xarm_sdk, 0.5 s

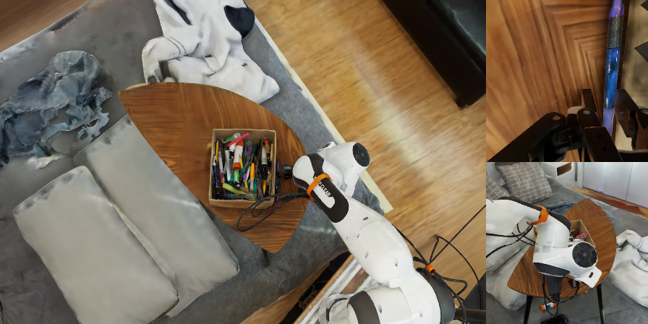R 431 -205 21, 41 33 -85, 66 54 53, 18. Camera 298 149 1503, 17 -19 -97, -74 -67 0
arm.set_servo_cartesian([431.4, -204.9, 21.2, 148.3, 0.0, 129.5])
arm.set_gripper_position(189)

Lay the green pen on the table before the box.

arm.set_servo_cartesian([419.7, -215.2, 108.9, 152.8, -4.0, 127.0])
arm.set_gripper_position(184)
